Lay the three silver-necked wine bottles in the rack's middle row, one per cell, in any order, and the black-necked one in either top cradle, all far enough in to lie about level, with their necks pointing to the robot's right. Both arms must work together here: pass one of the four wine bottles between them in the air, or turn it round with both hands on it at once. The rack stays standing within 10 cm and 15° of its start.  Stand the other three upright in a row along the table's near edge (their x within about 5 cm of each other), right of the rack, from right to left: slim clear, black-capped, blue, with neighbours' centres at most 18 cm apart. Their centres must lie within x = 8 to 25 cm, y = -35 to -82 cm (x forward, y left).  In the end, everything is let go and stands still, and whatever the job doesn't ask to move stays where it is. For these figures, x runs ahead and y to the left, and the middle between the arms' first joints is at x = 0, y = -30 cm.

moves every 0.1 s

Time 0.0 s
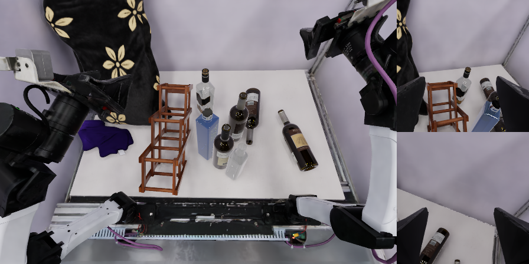C560 R561573369473493596594478525084 L448578339534486593590477464084

R495509493497500500500
R490518486495499500500
R485528478492499500500
R484530470492500500500
R487525469493501500500
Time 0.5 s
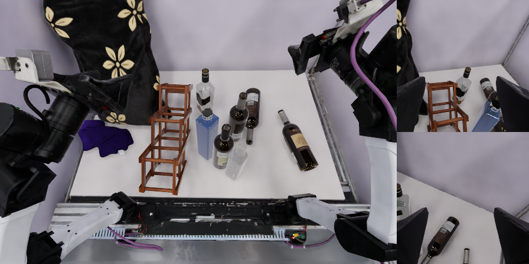C560 R555582363468502595593480532084 L448578339534486593590477464084

R490527470493502500500
R491530473492503501500
R490535474490503501500
R491535474489503501500
R493534473490503501500
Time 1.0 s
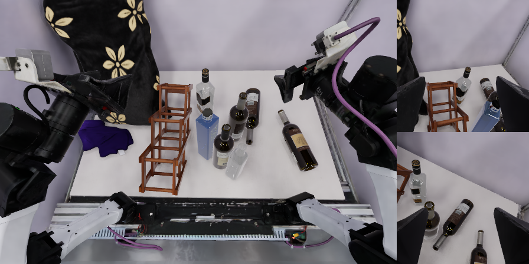C560 R548595352465513593591482537084 L448578339534486593590477464084

R494535474490503502500
R494536473490503502500
R494535474490503502500
R494535475490504502500
R495536475490504502500
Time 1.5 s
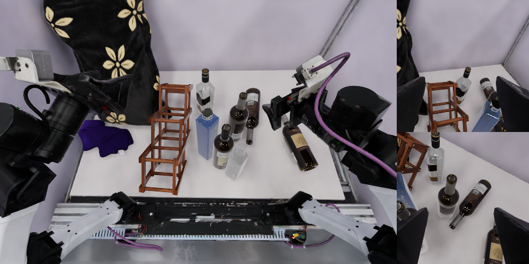C560 R541609340461525588589486543084 L448578339534486593590477464084

R496536476490504502500
R497536476490505502500
R498535477490505502479
R497536477490505502479
R498536478490505502485
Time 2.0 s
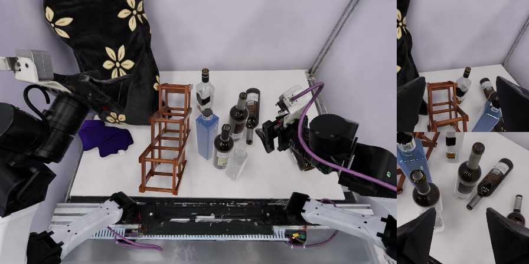C560 R536623329457537582587492549064 L448578339534486593590477464084

R497537478491505502500
R497536479491505502500
R497536480492506502500
R501523488494507502500
R501520491495507502500
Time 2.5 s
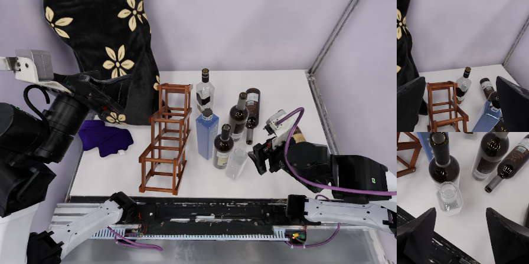C560 R532636319455546576585498552064 L448578339534486593590477464084

R500518494496507502500
R498521493496506501500
R497520492497505501500
R499514495498505501500
R500511498499505501500
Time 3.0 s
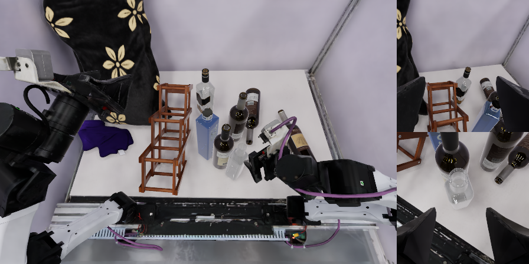C560 R530643315455550574586502551064 L448578339534486593590477464084

R500509501499505500500
R500509501500505500500
R499508501500504500500
R498508500500504500500
R498507501500504500500
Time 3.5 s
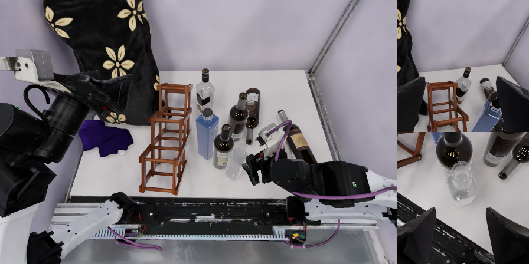C560 R529647314455552573586503550064 L448579339534486593590477464084

R498505502501504500500
R499503503501504500500
R501500504502504500500
R501498504502504501500
R501498504502503501500
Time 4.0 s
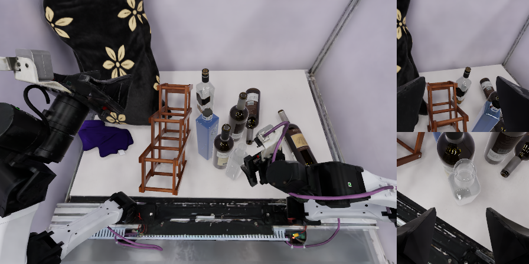C560 R529648314456553573587503550064 L448579339534486593590477464084

R501498504502503501500
R501498503502503501500
R501498502
hold
hold
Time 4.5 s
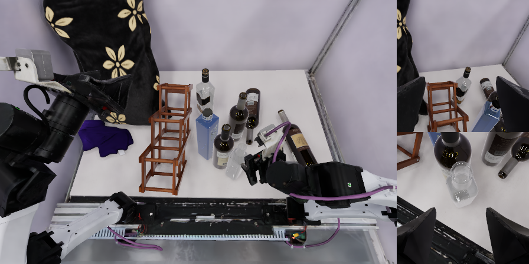C560 R529648314458551575588503547064 L448579339534486593590477464084

hold
hold
hold
R495504509
R490507518501499500500
R486510524
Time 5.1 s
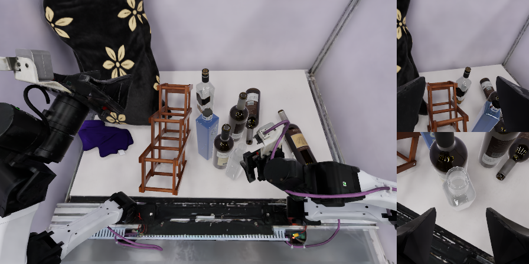C560 R529650318461551577590503544064 L448579339534486593590477464084

R481510523500496500500
R477507519500493501500
R476506517500492501500
R482502510500492501500
R486498504500492502500
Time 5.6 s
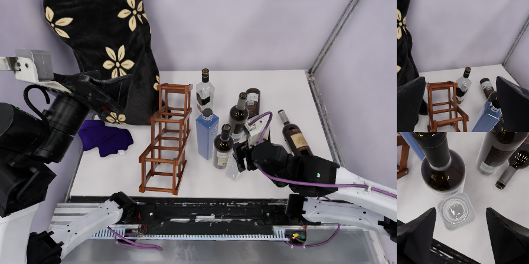C560 R524655326463552577590501543064 L448579339534486593590477464084

R490496499500493502500
R494495498500494502500
R496497498500495502500
R497497498500496501500
R498497498500497501500
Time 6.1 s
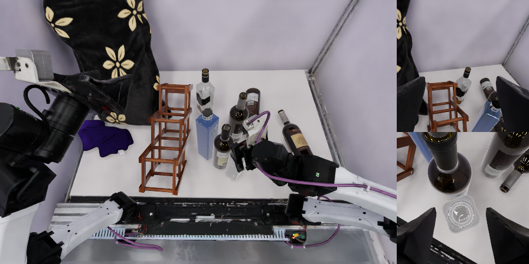C560 R522654326459552575589502547064 L448579339534486593590477464084

R498498498
R499498499500498501460
R499498500500499501460
R500498500500500501460
R500499500501500500470
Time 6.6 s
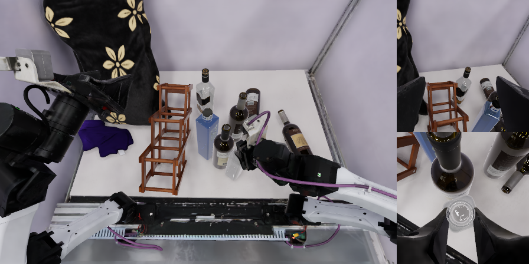C560 R522654325457552574587502548030 L448579339534486593590477464084

R500499500501501500470
R500499501501501500470
R501499502
R501499502
R504489499
R507479496
R509471494
R510464493
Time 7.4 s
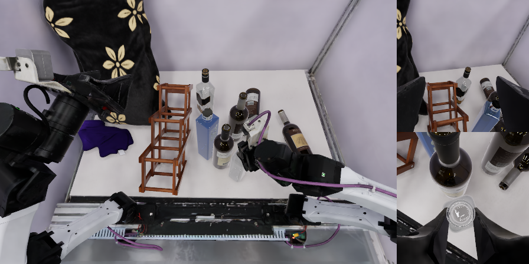C560 R524652324458554573587500550030 L448579339534486593590477464084

R506467497502502504490
R503475500502503505490
R501484502502503504490
R500485502502503504490
R498484503502503505490
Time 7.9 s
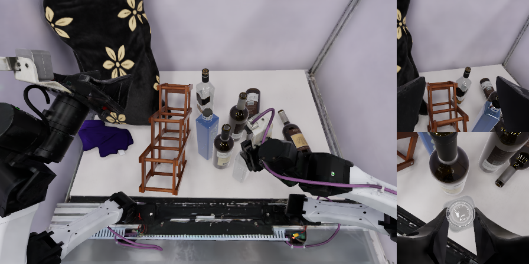C560 R526649322459555573587499550030 L448579339534486593590477464084

R498483503503503506490
R497483503503503506490
R497487503502502505490
R498491502501501504490
R498496502
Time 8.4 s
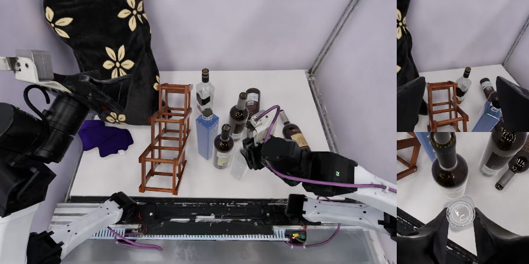C560 R525645323458552575588501548030 L448579339534486593590477464084

R498498502
R498499501
hold
hold
hold
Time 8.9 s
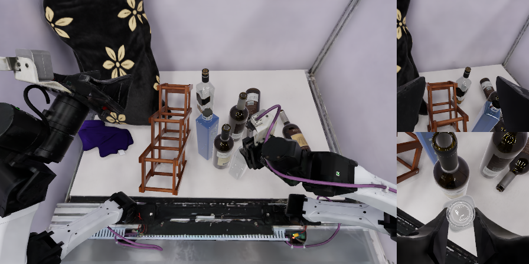C560 R525645323458551575588502548030 L448579339534486593590477464084

hold
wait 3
R513498499498502496490
R525494498495504493490
R539490499494507491490
R548489499493509489490
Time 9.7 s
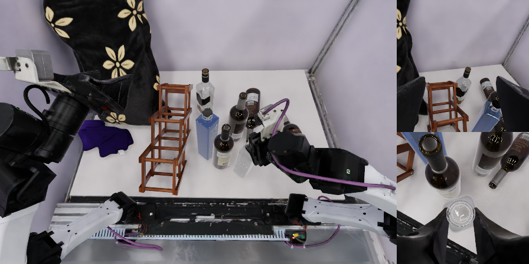C560 R530640325463552577590502543030 L448579339534486593590477464084

R550495497493508488490
R552498498493509487490
R552498500494509488490
R552495502495509488490
R537497499496504490490
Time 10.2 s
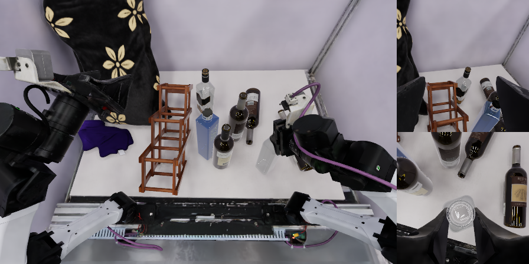C560 R549635329483557580597497523030 L448579339534486593590477464084

R533496500497503491490
R533495502498504492490
R538491506499507493490
R531492504500505493490
R527491504501503494490
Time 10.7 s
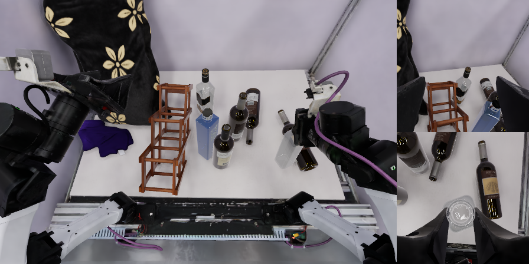C560 R563631333499557582599492507030 L448579339534486593590477464084

R526490507501503494490
R533486512503506495490
R525485511503504495490
R522484514504502495490
R522484516505501495490
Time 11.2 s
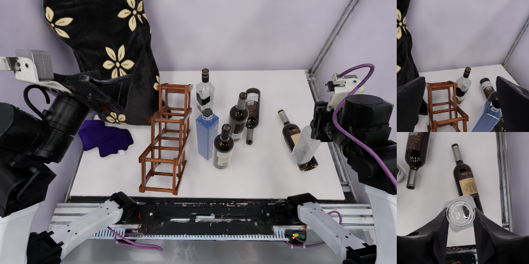C560 R576627336514554583599488491030 L448579339534486593590477464084

R530483520506504495490
R524486517505503495490
R522485517505501494490
R524484519506500494490
R533483521508504494490
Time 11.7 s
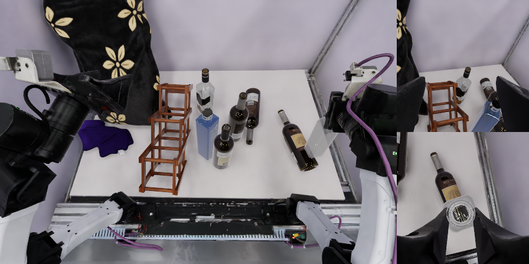C560 R590625342528551581596485477030 L448579339534486593590477464084

R528483517507503494490
R526486517507501494490
R528491518507500495490
R536493519507503495490
R529496517505501495490
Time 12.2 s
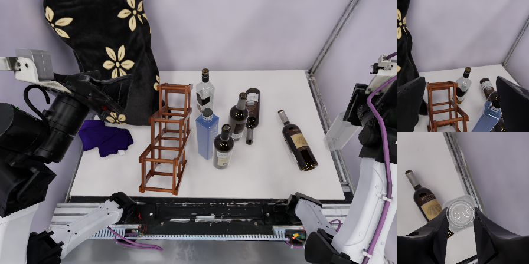C560 R605622345542544579591484462030 L448579339534486593590477464084

R527505517504500496490
R528511515504500498490
R534515513505502500490
R526510511504501499490
R519515509504499501490
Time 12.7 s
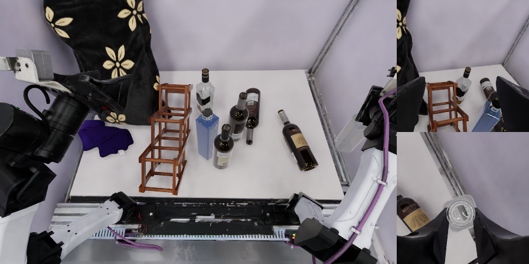C560 R618628346550544575586486451030 L448579339534486593590477464084

R513522505503498504490
R514532501503499508490
R510525499502499507490
R503525499503498509490
R496522501504497510490
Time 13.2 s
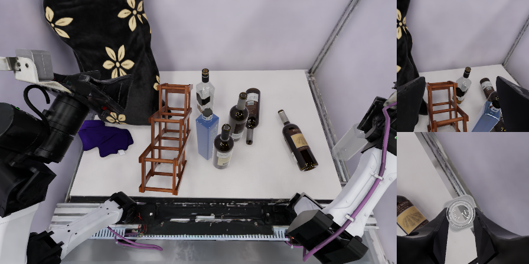C560 R624639344550549571584492446030 L448579339534486593590477464084

R494525501504497512490
R493519500503497510490
R492516502503496506490
R491514505503495503490
R491516505503495502490
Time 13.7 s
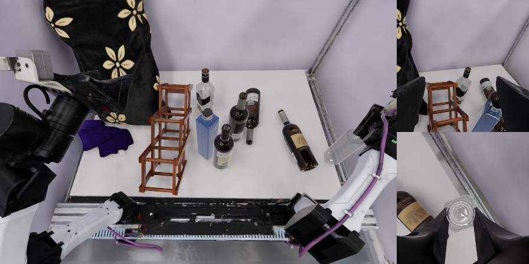C560 R624647342547554570583499445030 L448579339534486593590477464084

R492514504503495502490
R493505505504495501490
R494499506505495500490
R494497506505495500490
R493497505504495500490
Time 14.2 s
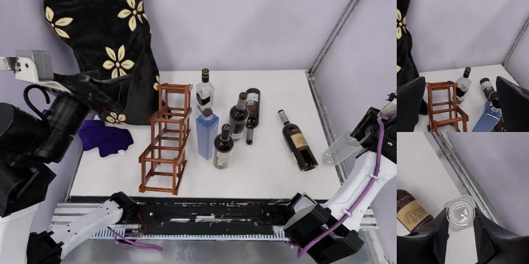C560 R624650343547554570583500445030 L448579339534486593590477464084

R492502505504495501490
R492506504503495501490
R493507504503496501490
R495507504502497501490
R496507504503497500490
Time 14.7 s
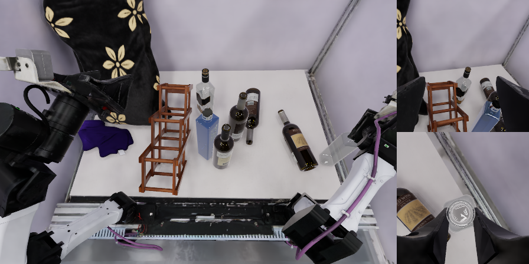C560 R623652343545554571584501446030 L448579339534486593590477464084

R496504504503497500490
R496502504503497500490
R496499504502497500490
R496498504503497500490
R495499503502497501490
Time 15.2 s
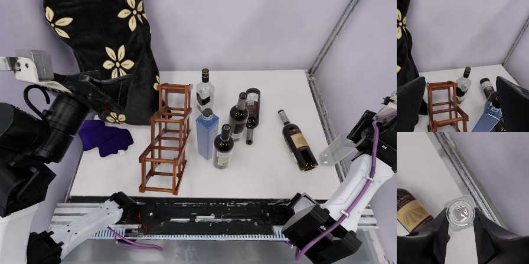C560 R624653343545553572584501446030 L448579339534486593590477464084

R495499503502497501490
R496499503502497501490
R497500502
R498500501
hold
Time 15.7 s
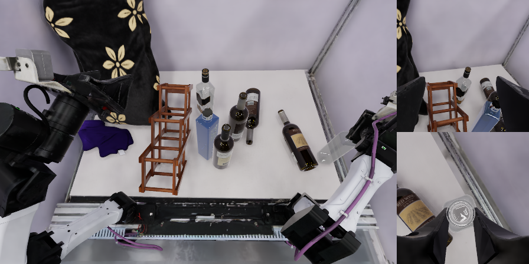C560 R622653344543552574586502449030 L448579339534486593590477464084

hold
hold
hold
R500500500500500500534
R500500500500500500534
R500500500500500500532
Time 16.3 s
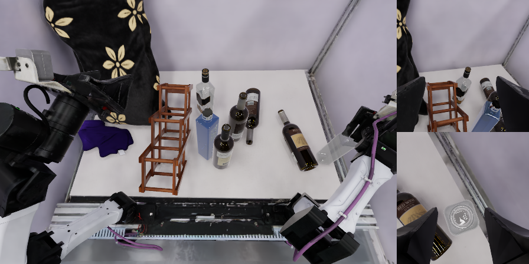C560 R623650345544547576586501449061 L448579339534486593590477464084

R498508497497501503500
R497514496495501505500
R497515496494501505500
R498514496494501505500
R498512496495501504500
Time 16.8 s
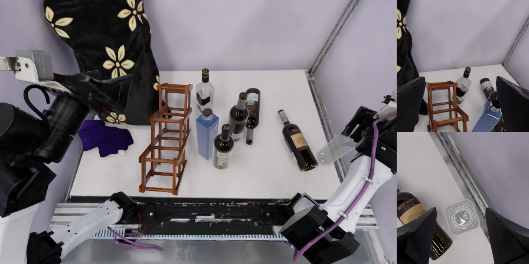C560 R623652344543550575586502449063 L448579339534486593590477464084

R499507497497501502500
R495497489
R491491481
R484484471499500499500
R479478465
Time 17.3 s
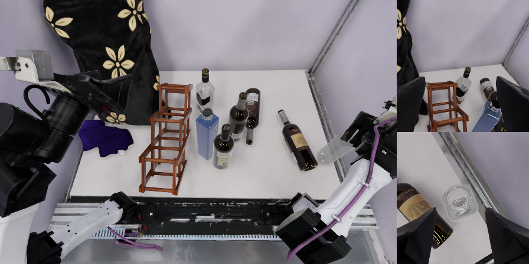C560 R621651338545553572584503446063 L448579339534486593590477464084

R480481475499497498500
R474493485492491500500
R469505493485487503500
R466513498480484504500
R466519500477484504500
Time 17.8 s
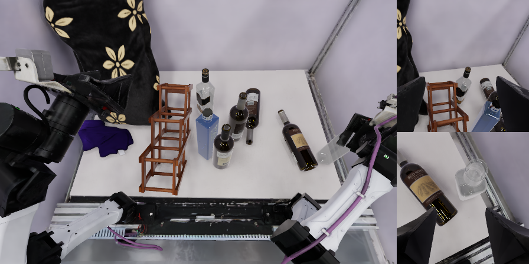C560 R610648333536560571589500454063 L448579339534486593590477464084

R469525500475485503500
R472526501475486502500
R475526502476487501500
R478525504477488500500
R481526507477488500500
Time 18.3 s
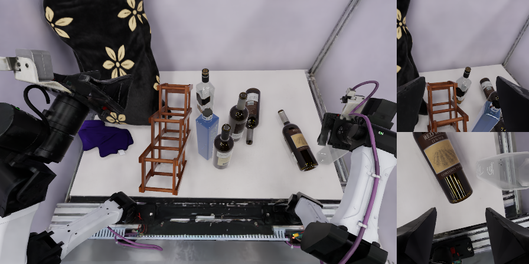C560 R598659337518582555597495475063 L448579339534486593590477464084

R483525510478489499500
R487526515479489499500
R489529517479489500500
R492530520480488500521
R494531521480487500521
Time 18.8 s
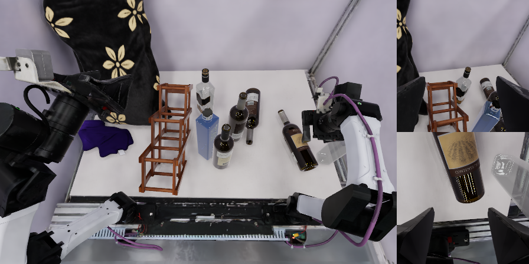C560 R592671344509595531600493493076 L448579339534486593590477464084

R497531521481486500515
R499529518482486500500
R501522512486488499500
R503518507488488499500
R504515504490489500500
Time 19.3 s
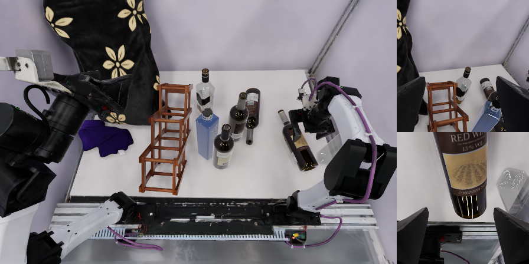C560 R592682350504599513600495505083 L448579339534486593590477464084

R505513503491490500500
R504513501492491500500
R503509499493492500500
R503507499495493500500
R504506499495494500500
